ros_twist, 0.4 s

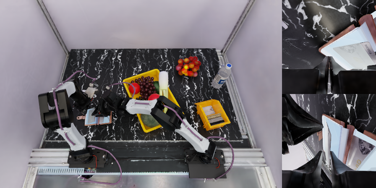R 233 293 42, 17 81 -56, 6 -58 -81, 14. L 253 361 15, 0 -18 -98, -54 -83 15, 0. Camera -172 14 963, 50 1 -86, 0 -100 -1

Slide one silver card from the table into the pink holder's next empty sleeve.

right_twist: {linear: {x: -0.006, y: 0.003, z: 0.000}, angular: {x: 0.00, y: -0.01, z: 0.00}}
right_gripper: {position: 0.030}
left_twist: {linear: {x: 0.000, y: 0.000, z: 0.000}, angular: {x: 0.00, y: 0.00, z: 0.00}}
left_gripper: {position: 0.000}
